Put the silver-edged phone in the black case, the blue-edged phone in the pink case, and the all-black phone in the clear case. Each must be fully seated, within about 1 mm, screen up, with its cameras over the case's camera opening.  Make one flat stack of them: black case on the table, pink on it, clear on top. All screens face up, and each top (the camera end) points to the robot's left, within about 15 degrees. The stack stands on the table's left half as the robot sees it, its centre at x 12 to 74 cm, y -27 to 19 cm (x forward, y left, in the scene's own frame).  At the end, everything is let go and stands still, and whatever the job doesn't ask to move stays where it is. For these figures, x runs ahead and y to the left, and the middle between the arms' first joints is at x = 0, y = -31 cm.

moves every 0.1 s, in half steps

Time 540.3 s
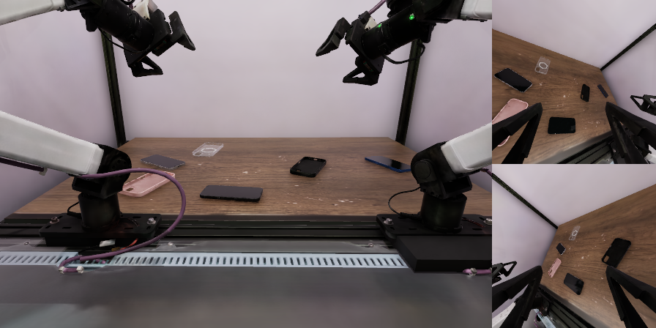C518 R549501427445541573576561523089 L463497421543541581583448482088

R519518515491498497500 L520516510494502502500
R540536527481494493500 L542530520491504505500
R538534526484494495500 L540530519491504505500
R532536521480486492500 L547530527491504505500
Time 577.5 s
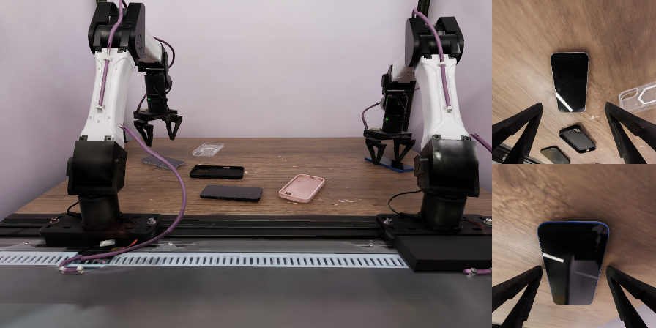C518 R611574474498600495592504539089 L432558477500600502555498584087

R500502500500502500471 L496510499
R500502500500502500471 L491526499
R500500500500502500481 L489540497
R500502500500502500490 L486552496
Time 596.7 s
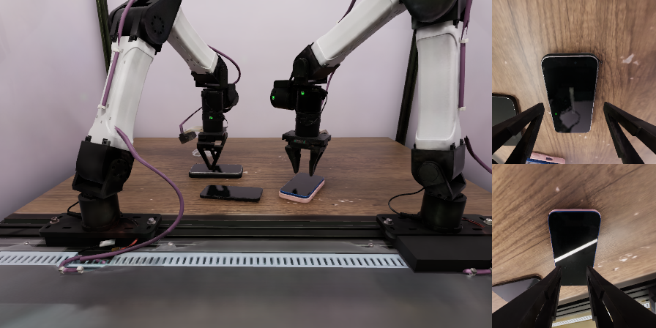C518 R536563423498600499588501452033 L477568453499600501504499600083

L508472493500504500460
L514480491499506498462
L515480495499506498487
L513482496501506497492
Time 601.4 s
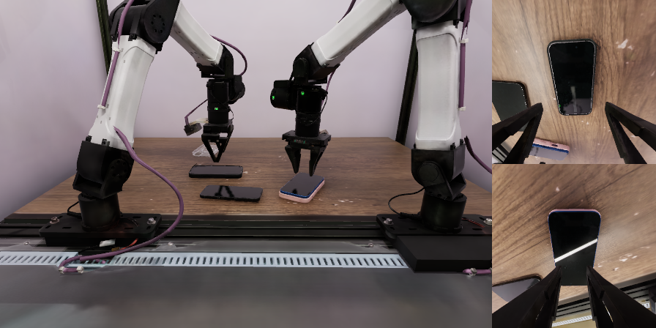C518 R536563423498600499588501452033 L481562451499600500507500600087

hold
hold
hold
R515502527
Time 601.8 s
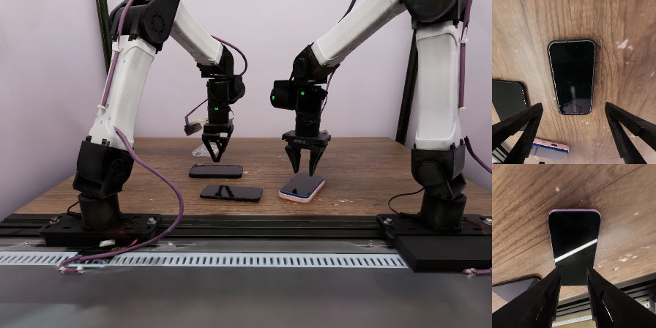C518 R536563423498600499588501452033 L481561451499600501507500600087

R529504552
R527504552
R525510559
R516516556503496503500
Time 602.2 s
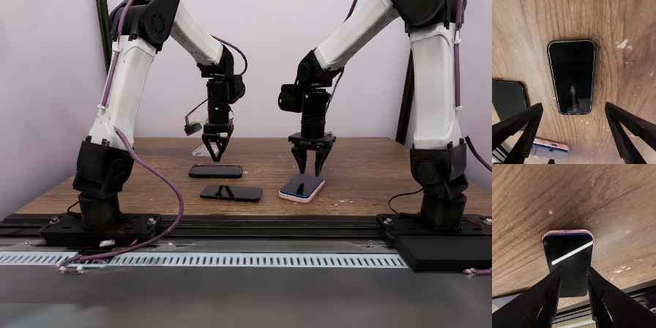C518 R541566428500600497587499451033 L481561451499600501507499600087

R508524544504496505500
R503528535506498504500
R500532521506498504500
R501540508504498505500
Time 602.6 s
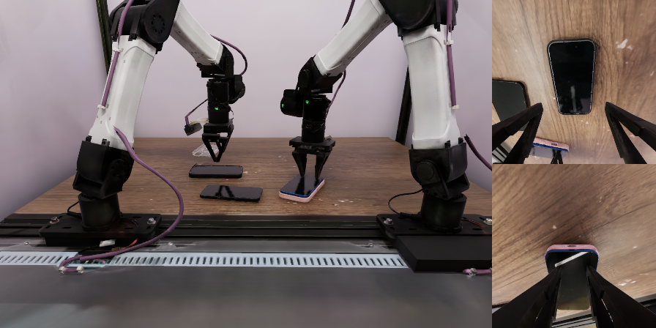C518 R542570432499600499587500452033 L481561451499600501507499600087

R508560498
R510576493
R511568490
R510568491
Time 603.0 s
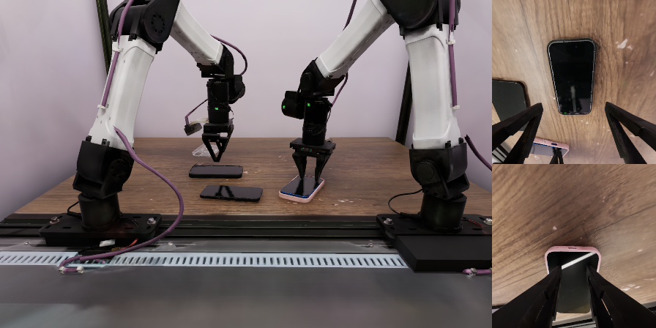C518 R542571432497600501588503452033 L481561451499600501507499600087

R510566493
R510566493
R509540495
R506514500
R501478497495500497500
R496442495
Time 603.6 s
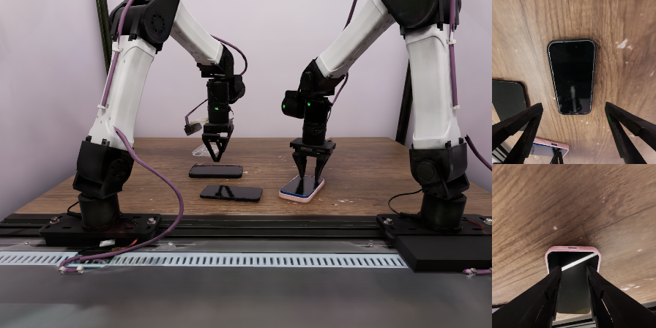C518 R542570432498600501588502452033 L481561451500600501507499600087

R482446470
R468454445
R460470422
R462476414
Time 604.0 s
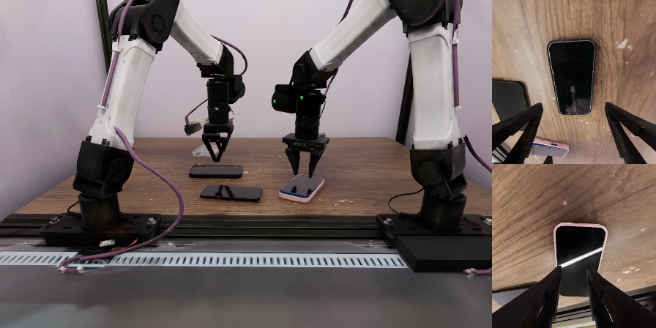C518 R536566426498600500590502456033 L481561451500600501507499600087

R467484412500510500500
R474488420500512500500
R480502437500512500500
R485514454500512500500
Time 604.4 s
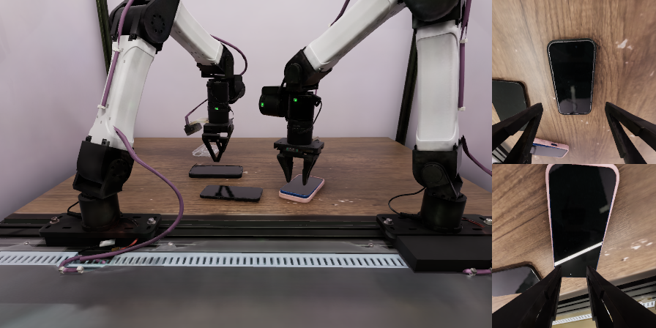C518 R531566414499600498590500456033 L481561451500600501507499600087

R495522477503512501500
R496524489503510503500
R503530497503508503500
R506536498503506501500
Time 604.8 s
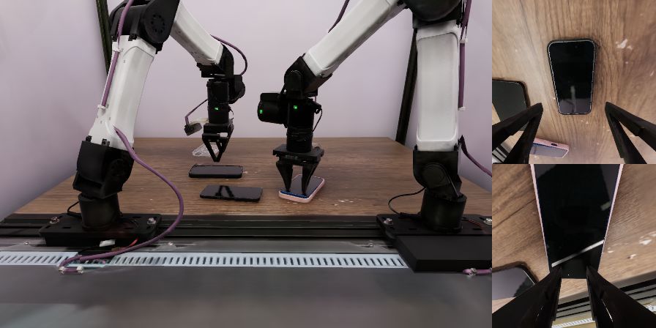C518 R530570411498600499589501454033 L481561451500600501507499600087

R509548495
R514562491
R514552491
R516552491499504496500
